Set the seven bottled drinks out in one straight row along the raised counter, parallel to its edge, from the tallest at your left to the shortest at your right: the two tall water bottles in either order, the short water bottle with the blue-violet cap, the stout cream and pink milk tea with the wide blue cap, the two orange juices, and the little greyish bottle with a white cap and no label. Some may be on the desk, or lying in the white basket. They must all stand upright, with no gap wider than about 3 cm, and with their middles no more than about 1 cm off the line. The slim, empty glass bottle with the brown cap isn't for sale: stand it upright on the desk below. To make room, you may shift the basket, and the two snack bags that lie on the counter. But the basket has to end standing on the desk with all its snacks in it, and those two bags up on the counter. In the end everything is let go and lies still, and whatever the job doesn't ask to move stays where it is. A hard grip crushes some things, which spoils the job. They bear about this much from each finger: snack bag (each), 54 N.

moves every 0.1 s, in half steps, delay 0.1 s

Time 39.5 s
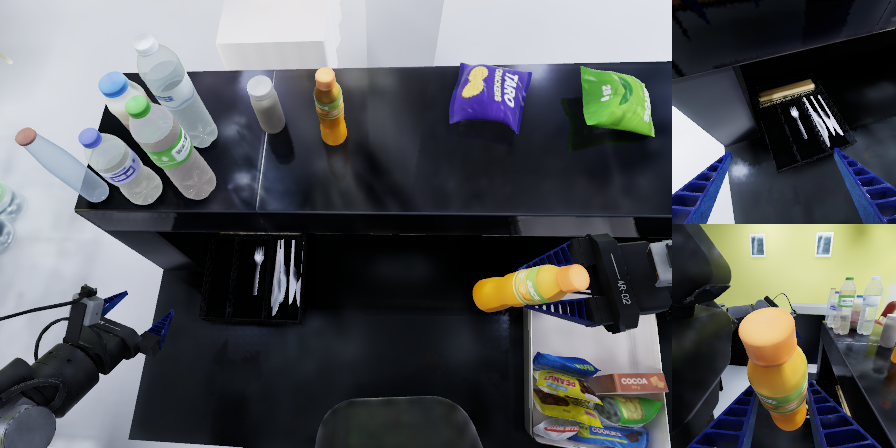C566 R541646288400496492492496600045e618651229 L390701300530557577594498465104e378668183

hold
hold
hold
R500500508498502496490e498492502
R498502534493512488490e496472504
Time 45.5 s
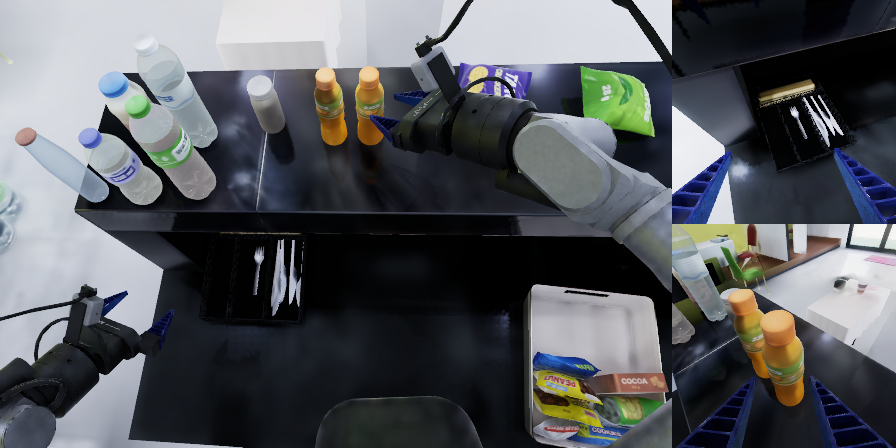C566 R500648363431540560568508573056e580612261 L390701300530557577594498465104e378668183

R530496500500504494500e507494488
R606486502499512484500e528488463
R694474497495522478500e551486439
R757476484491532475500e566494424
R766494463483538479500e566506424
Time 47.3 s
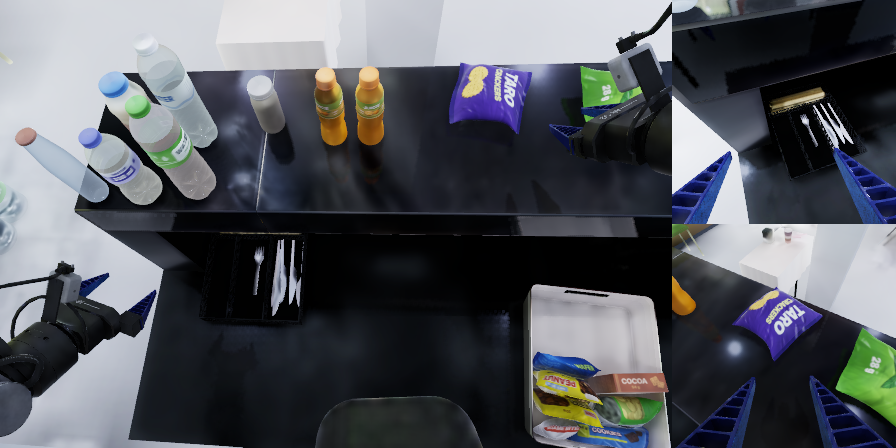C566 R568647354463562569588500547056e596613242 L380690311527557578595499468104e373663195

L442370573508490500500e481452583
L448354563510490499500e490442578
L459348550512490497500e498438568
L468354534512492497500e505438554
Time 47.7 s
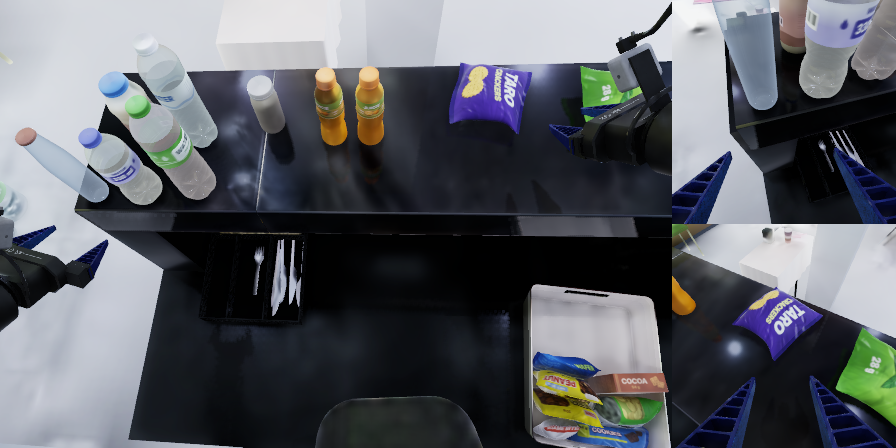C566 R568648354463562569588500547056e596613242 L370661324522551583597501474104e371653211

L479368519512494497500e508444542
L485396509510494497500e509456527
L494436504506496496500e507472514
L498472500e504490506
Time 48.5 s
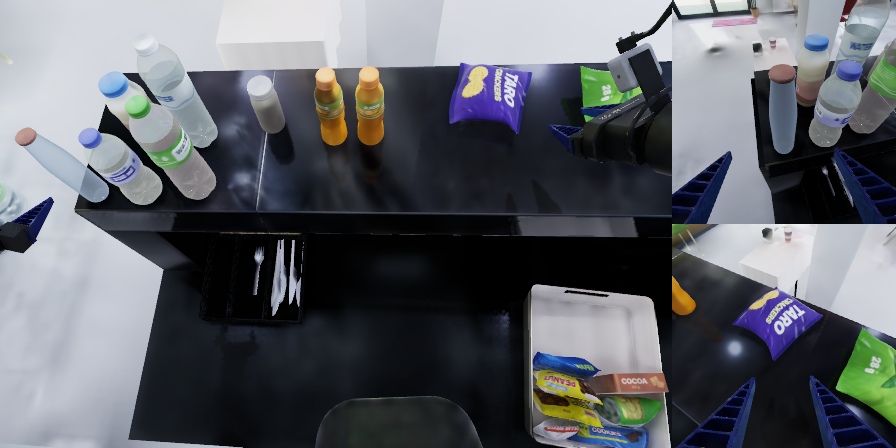C566 R568648354463562569588500547056e596613242 L367639327520545587597500478104e372643218

hold
L503510514500500500463
L507518526500500500463
L512530539498500502476
L513536549498500502494
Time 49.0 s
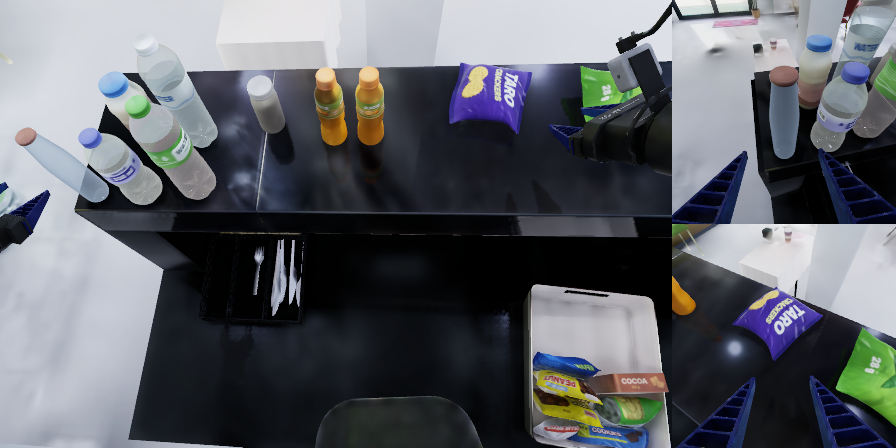C566 R568648354463562569588500547056e596613242 L368641332519544587598500478068e373641219

L513538551
L509536549
L506530540
L504526532
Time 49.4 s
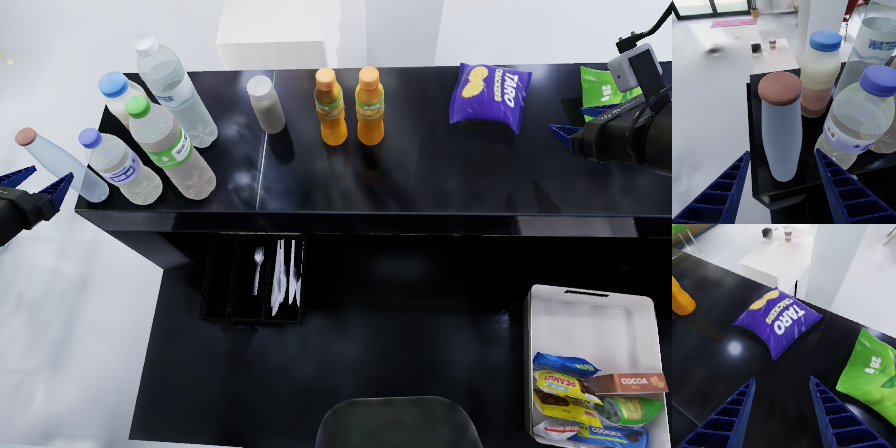C566 R568648354463562569588500547056e596613242 L371648342520545587598500478067e375636223

L503516522498498500489
L499512514498498500489
L500506508500500500464
L500506504500500500468
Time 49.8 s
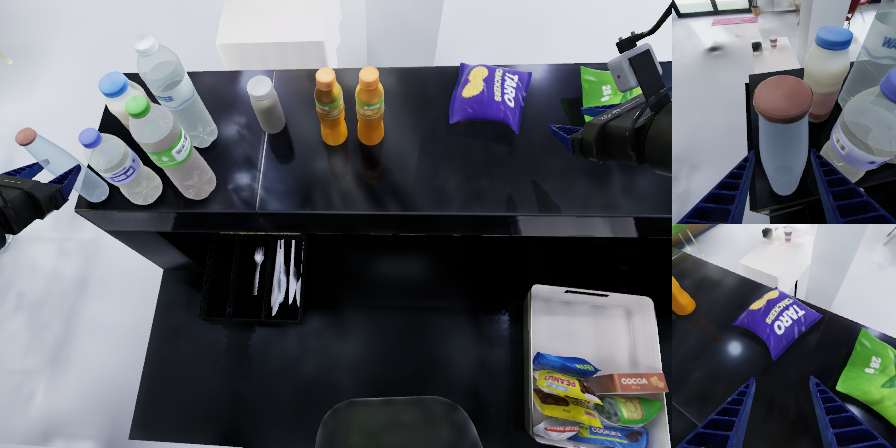C566 R568648354463562569588500547056e596613242 L371650346519545587598500479045e376633225

L500504502500500500482
L500504500498500502484
L502494500498500502484
L500486500498500500484
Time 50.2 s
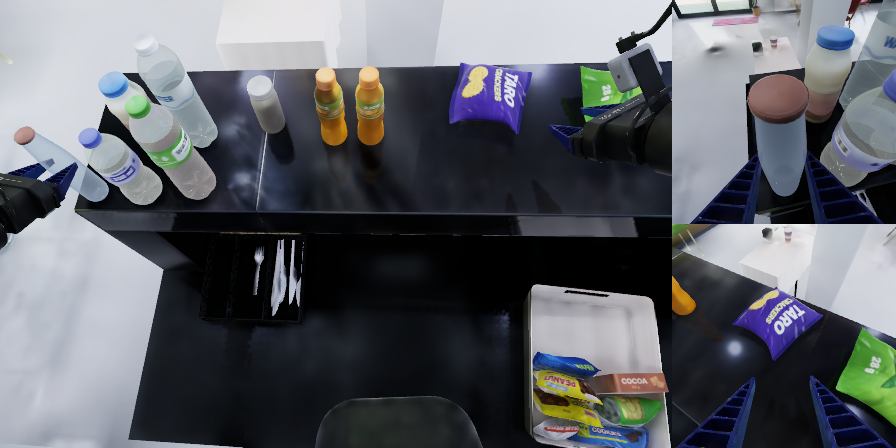C566 R568648354463562569588500547056e596613242 L371650346519546587598500479043e377632226

L500466500
L500452500
L502462502
L502484502
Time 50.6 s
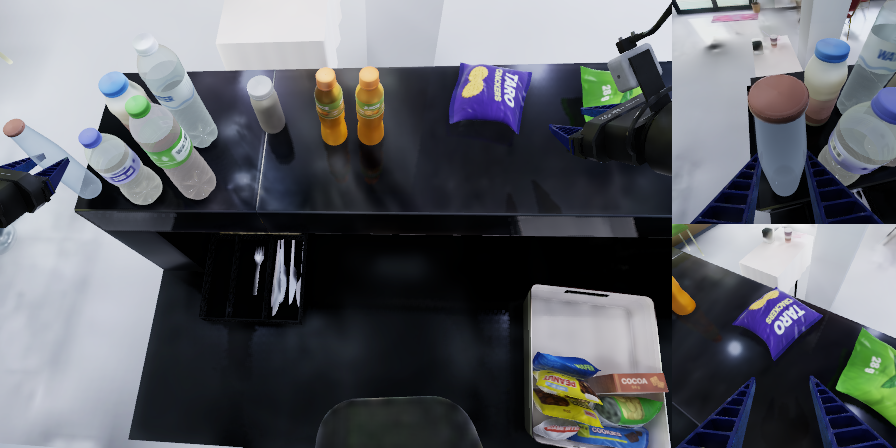C566 R568648354463562569588500547056e596613242 L371643346519546587598500479043e378629227

hold
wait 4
L499496484502506500490
L498494468502510498490
L493498450502512496490
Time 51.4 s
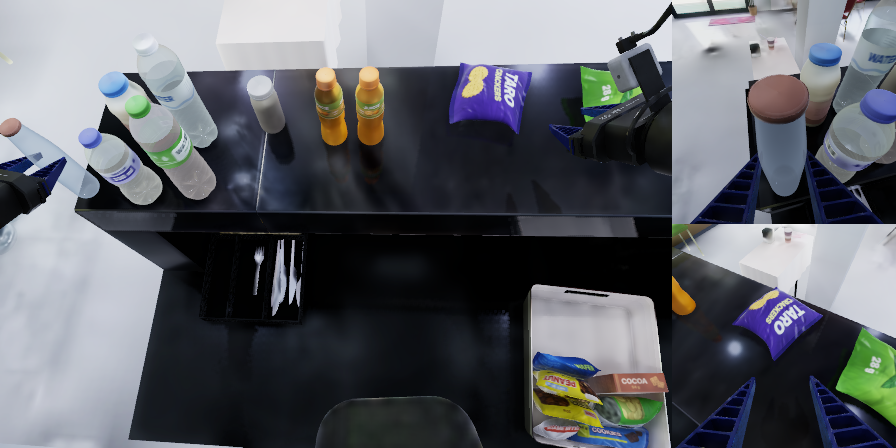C566 R568648354463562569588500547056e596613242 L371643342522546586597500475043e377631225

L492500435502514498490
L494500456502510498490
L498514464502508498490
L495536452500506500490
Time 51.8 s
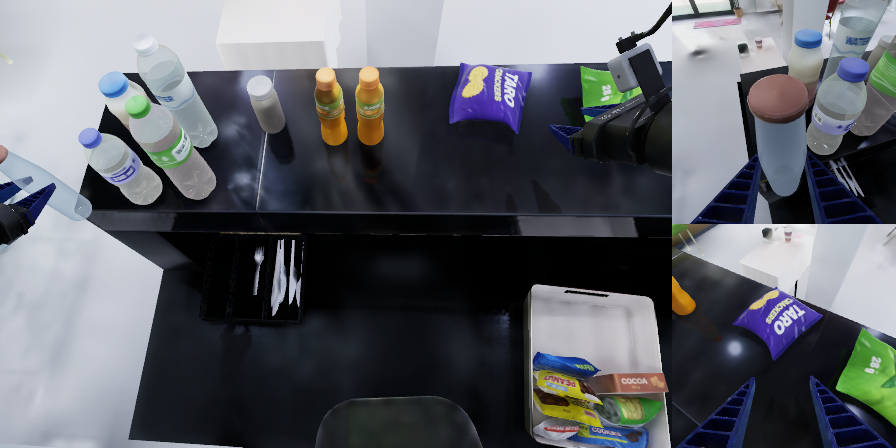C566 R568648354463562569588500547056e596613242 L370645332529545584594499467043e373640221

L494532462500504498490
L501532474
L497552474
L494568470
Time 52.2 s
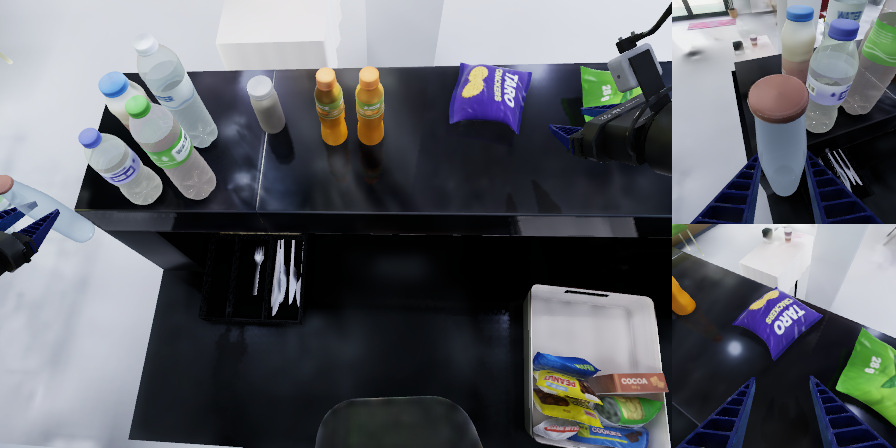C566 R568648354463562569588500547056e596613242 L368654325531545584594499466043e371650216

L499538482
L499540484
L497556480500498502490
L491574475498494500490
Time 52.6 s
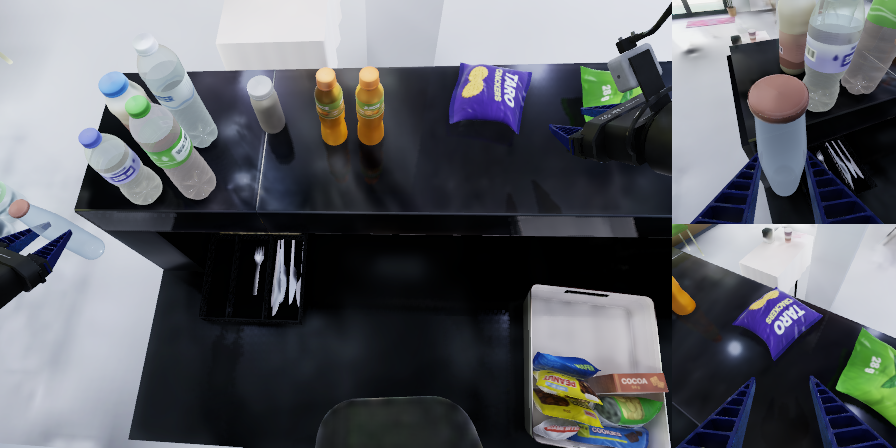C566 R568648354463562569588500547056e596613242 L367665320530545584594499467043e370660211

L499542486
L499542486500498500490
L497556484500496500490
L495572478498494500490
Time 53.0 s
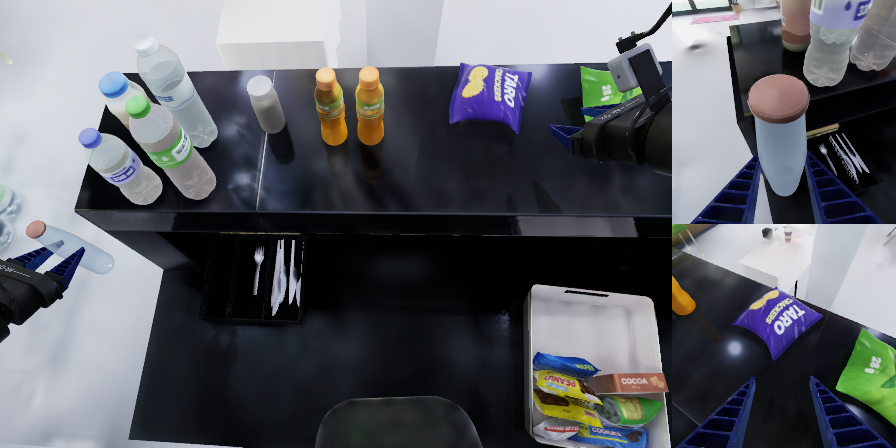C566 R568648354463562569588500547056e596613242 L366676317528545585595499469043e371668205

L501546486
L501546486500496500490
L499560482500492500490
L499576476498492498490
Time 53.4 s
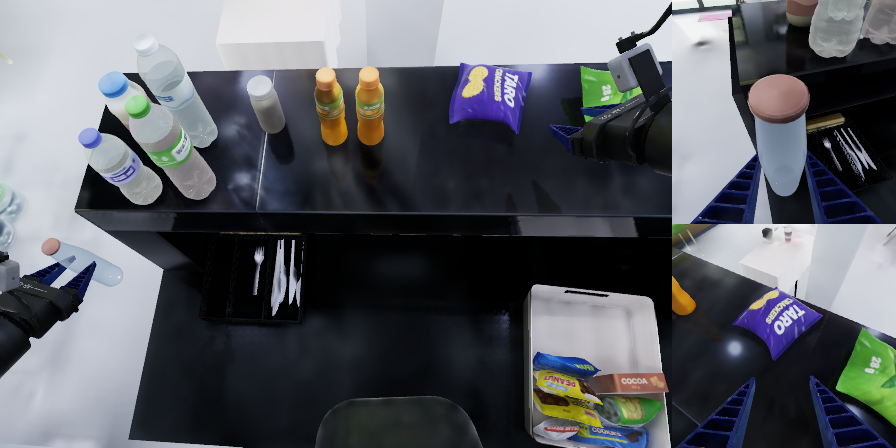C566 R568648354463562569588500547056e596613242 L365687313524545586596500474043e374675199

L503546486
L501546484500494500490
L501558480500492502490
L504574472498490498490
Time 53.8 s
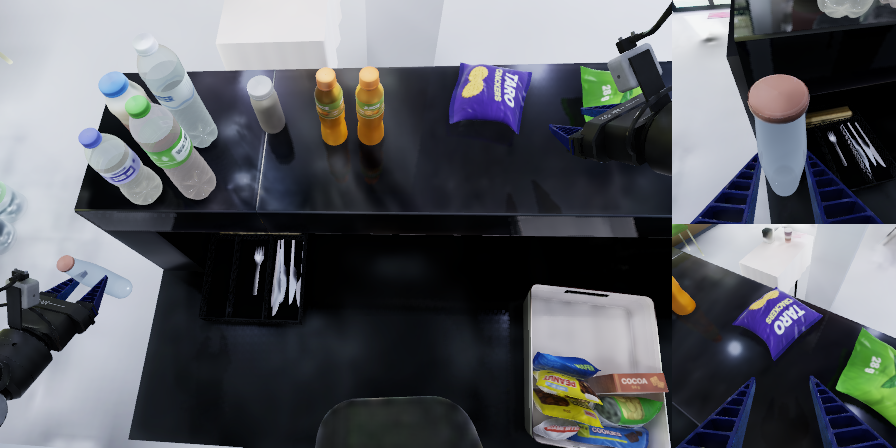C566 R568648354463562569588500547056e596613242 L365698310519545587598500479043e378682193

L503544484500494498490
L505546482498494500490
L503558476500490500490
L506572470498490498490
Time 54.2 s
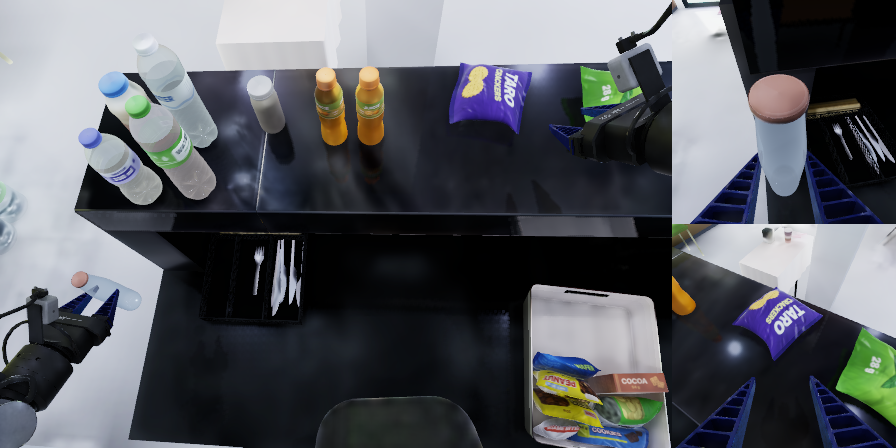C566 R568648354463562569588500547056e596613242 L365709306514545588599499485043e382688187

L505544482498494500490
L507542482500492500490
L507556474500488500490
L512572467498488498490
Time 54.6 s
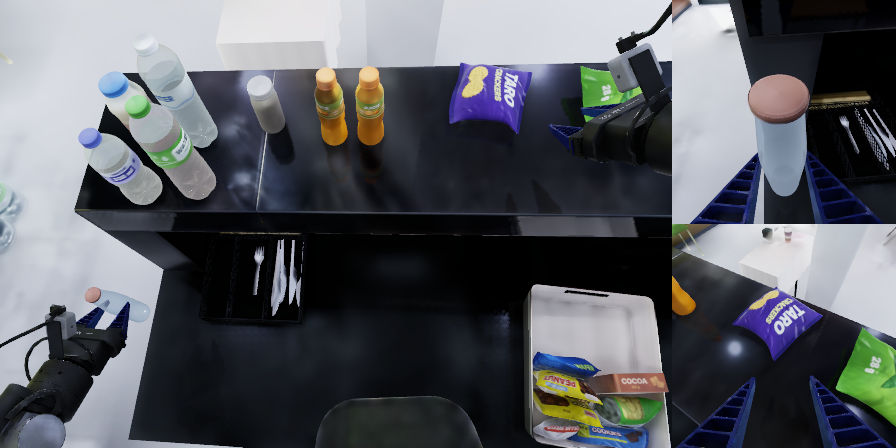C566 R568648354463562569588500547056e596613242 L366720301507545589600500492043e389693181

L509542480500492498490
L509544480500492498490
L507556474500488500490
L512572467498486500490
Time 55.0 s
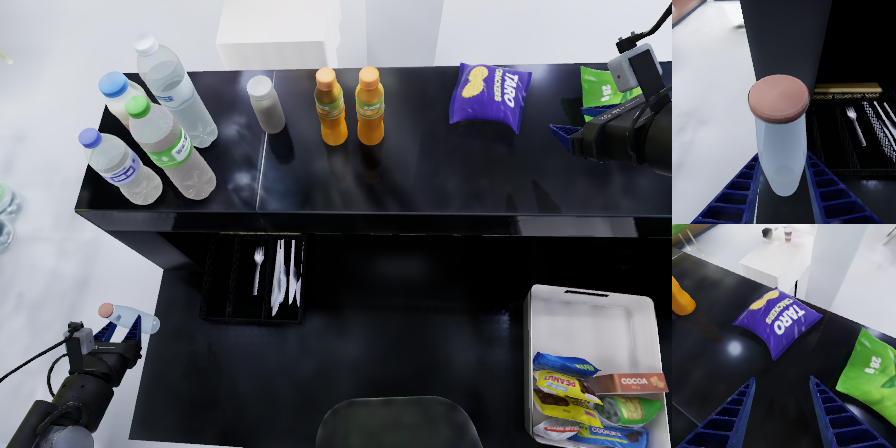C566 R568648354463562569588500547056e596613242 L367730296500545589600500500043e396698176

L511542481500492498490
L511540483500492498490
L507546482500490500490
L513552481498492498490
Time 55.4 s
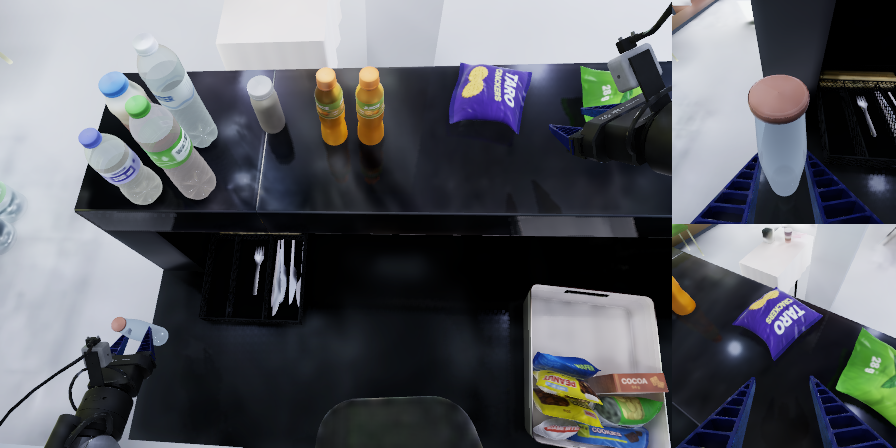C566 R568648354463562569588500547056e596613242 L368740292493545589600500507043e404702173

L509538484500492500490
L505528488
L504524494
L502522496
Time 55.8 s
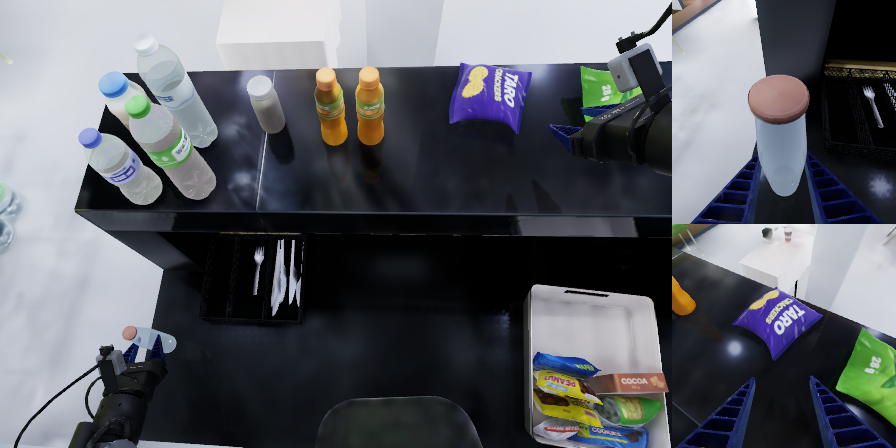C566 R568648354463562569588500547056e596613242 L369746290490544589599501511043e409704171

L504522496
L504516498500498498490
L504514498
L502512500
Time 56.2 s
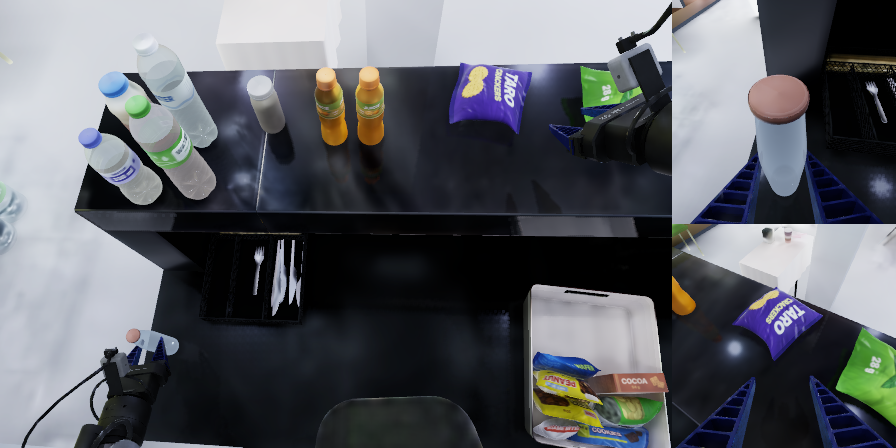C566 R568648354463562569588500547056e596613242 L369749289489545589599500512043e410705171

L502512500
L504512500
L504512498
L502508500
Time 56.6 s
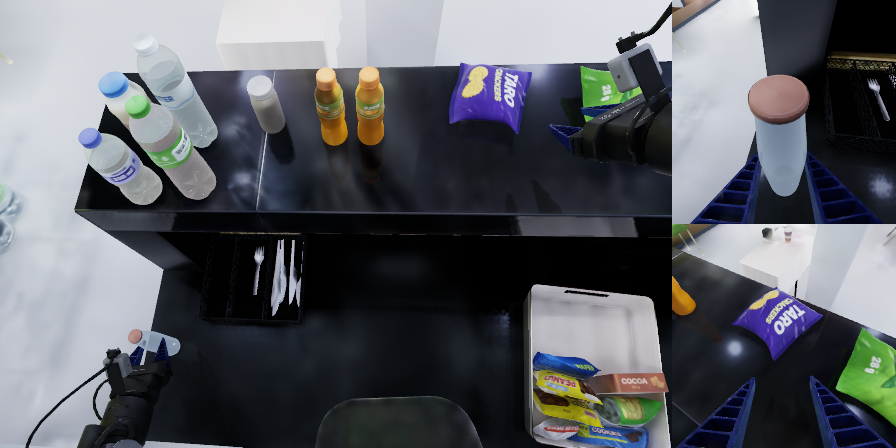C566 R568648354463562569588500547056e596613242 L369751289489545589599500512043e410706172

L502504500
L504504500
L504504498
L504504498
L504504498
L504502498
L502502498
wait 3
L500502500500498500514
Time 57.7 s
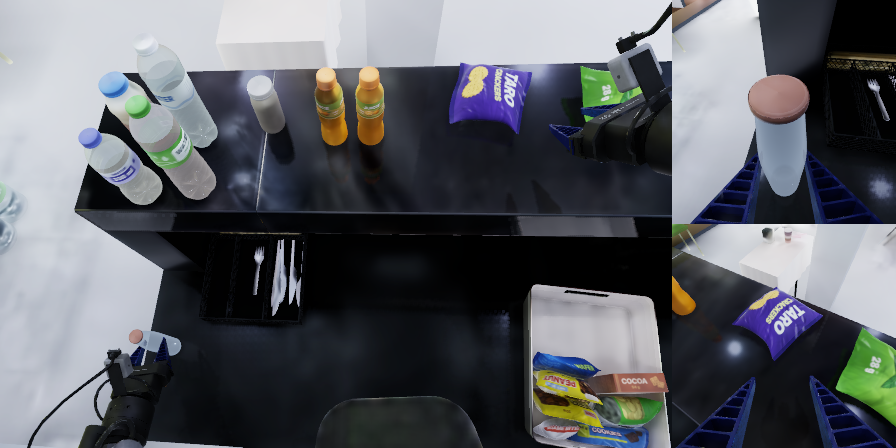C566 R568648354463562569588500547056e596613242 L369751289489544589599500512043e411706172

L500502500500498500510
L500500500500500500507
hold
hold
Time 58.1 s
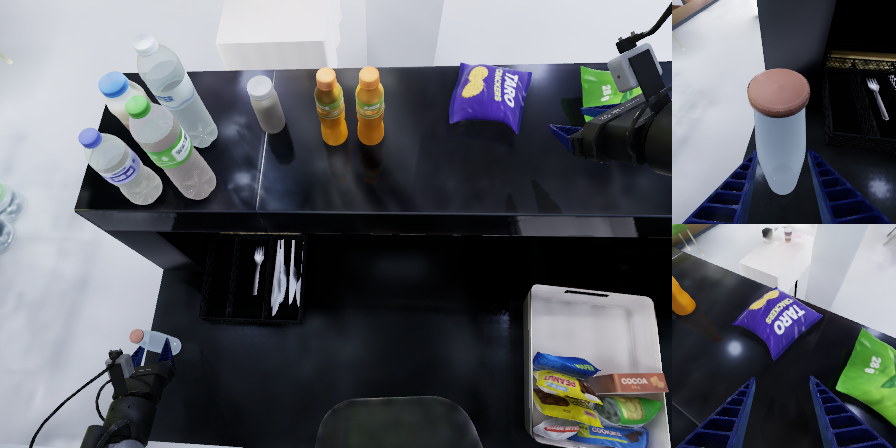C566 R568648354463562569588500547056e596613242 L370752289489545589599499512052e411706171

hold
L501486486
L504476470
L504464460502498502500
L504454460
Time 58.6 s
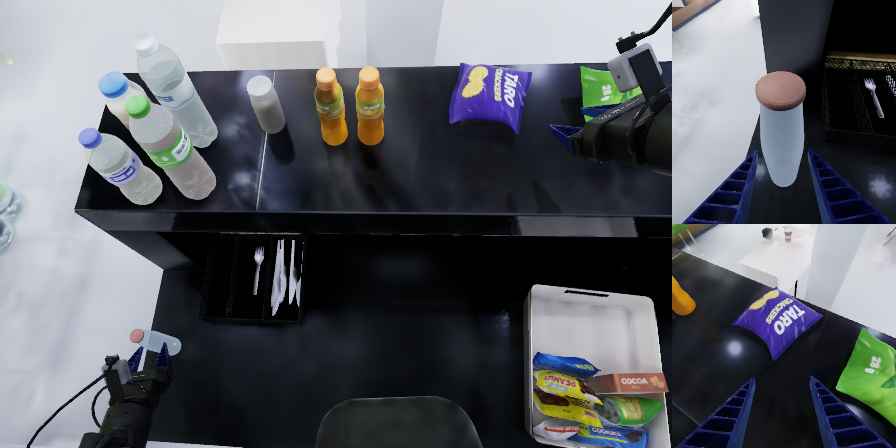C566 R568648354463562569588500547056e596613242 L370748284488544589599500513052e413703168

L501432480504496506500
L500416500507492510500
L507404522509494513500
L510400537509496513500
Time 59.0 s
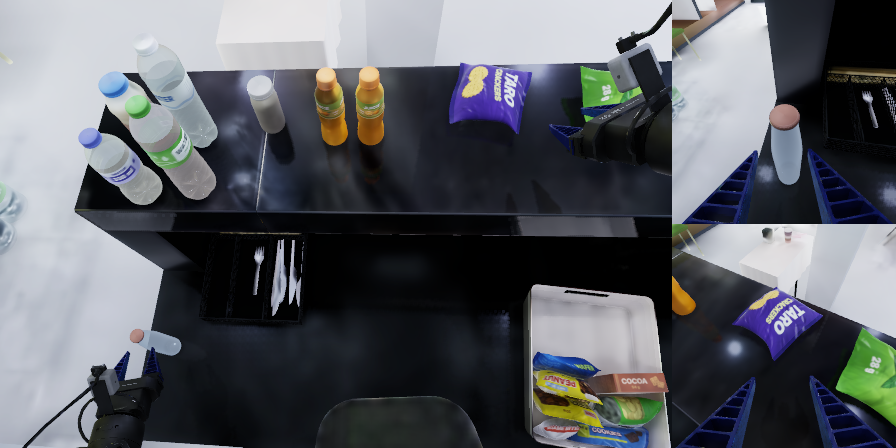C566 R568648354463562569588500547056e596613242 L370732283482541590598506517052e415701164

L519400555511500511505
L527406564510504507505
L536412572510508505507
L540416576510510503506
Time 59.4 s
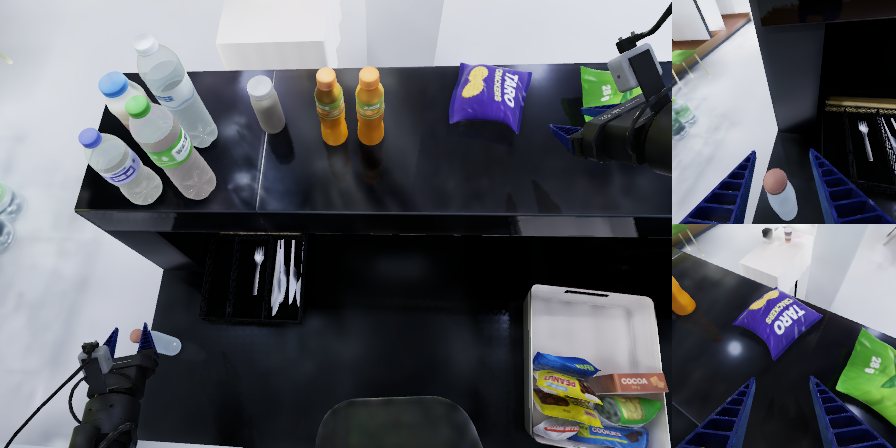C566 R568648354463562569588500547056e596613242 L375713295481534592598510517058e409705172

L548422577508512500507
L550426575506512500505
L558428573506514498506
L562428572504514496500
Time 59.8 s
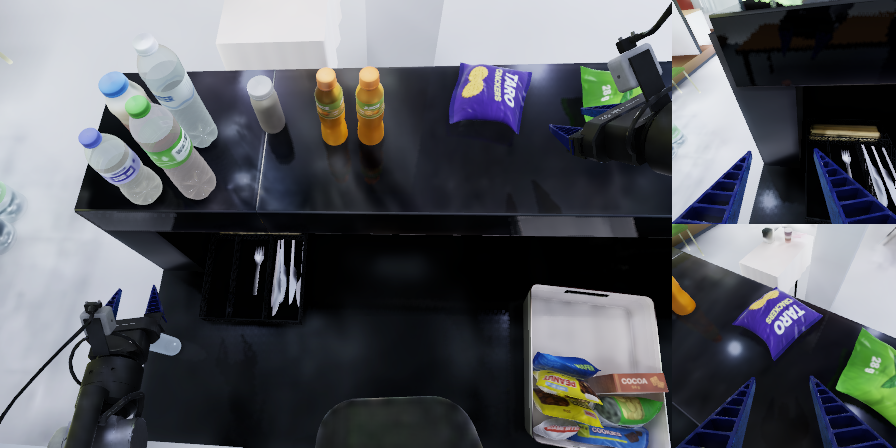C566 R568648354463562569588500547056e596613242 L385698310489530595599508509066e397707189

L567428564502514496506
L571428558502514496505
L575428550500512494507
L578426544500512494505
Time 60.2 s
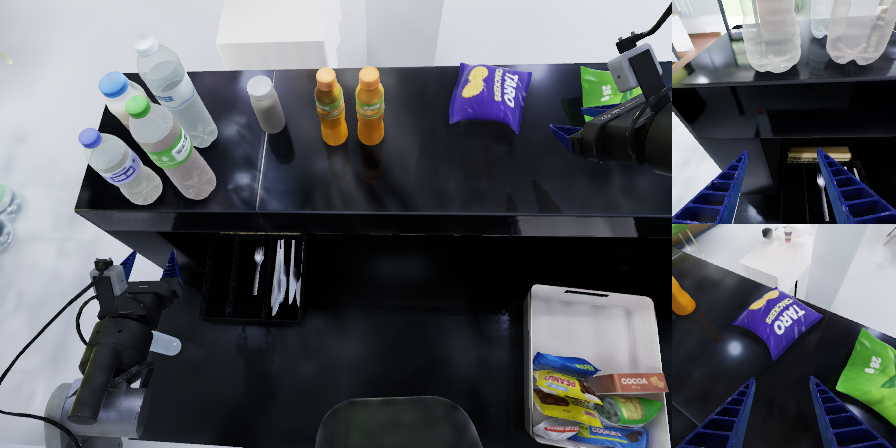C566 R568648354463562569588500547056e596613242 L399684322499531595600503500073e386701209

L582426537500512496507
L587430529498510496505
L591432523500510494506
L591434519502510494500
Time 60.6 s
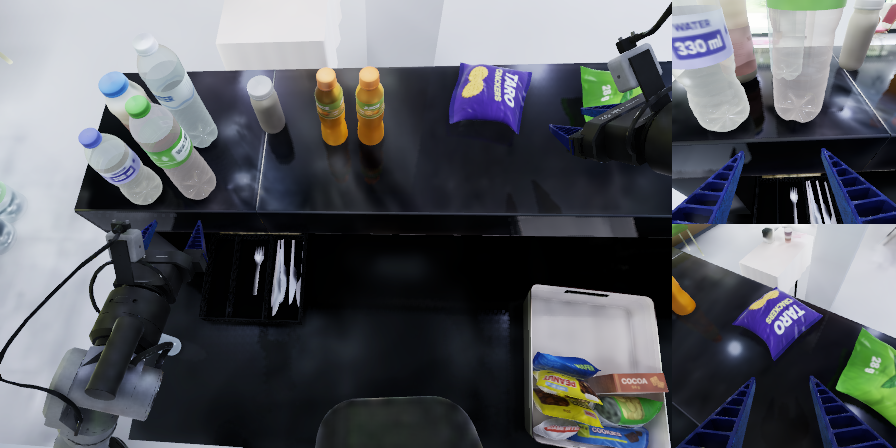C566 R568648354463562569588500547056e596613242 L416669329507531595600499494080e379689229

L581448516504508496500
L569460514504506498500
L563466511504504496500
L540478508
